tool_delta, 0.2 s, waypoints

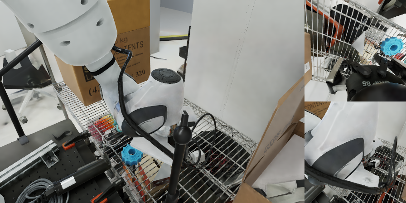R 47 556 409, 3 100 7, -88 -1 48, 83. Camera 626, 0 61 80, 100 0 0

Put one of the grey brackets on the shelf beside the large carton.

R528481511500505500501
